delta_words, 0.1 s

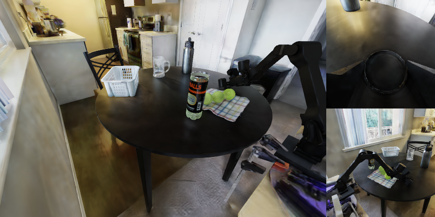R 443 395 895, -19 56 81, 97 1 23, 80. Camera 410, 0 56 83, 100 0 0

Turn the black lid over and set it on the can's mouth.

R right 0 tipaway 0 close 7
